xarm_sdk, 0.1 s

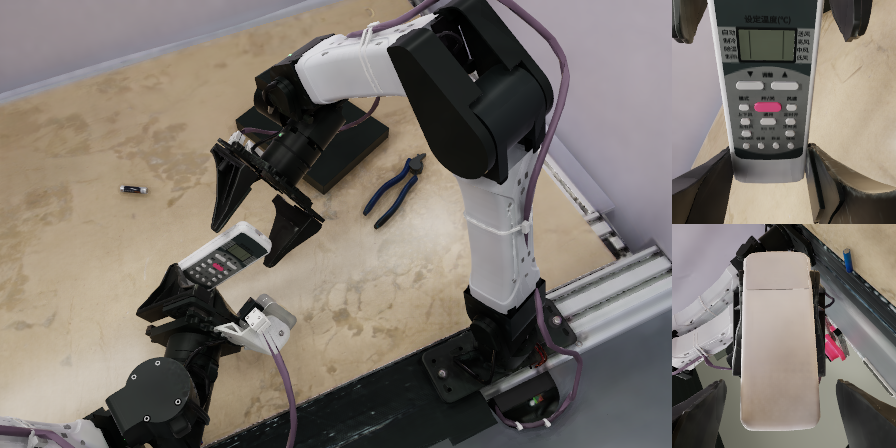R 214 -52 156, -38 86 -34, -36 -48 -80, 80. L 202 24 118, 87 -48 -10, -37 -49 -79, 54. Camera -133 -23 731, 48 -20 -86, -41 -91 -1
right.set_servo_cartesian([213.7, -51.9, 156.5, -113.3, 29.5, 12.2])
right.set_gripper_position(720)
left.set_servo_cartesian([201.9, 23.8, 118.3, -97.3, -37.2, -114.7])
left.set_gripper_position(489)

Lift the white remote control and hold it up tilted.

right.set_servo_cartesian([213.7, -51.2, 155.7, -113.0, 29.5, 12.2])
right.set_gripper_position(723)
left.set_gripper_position(381)
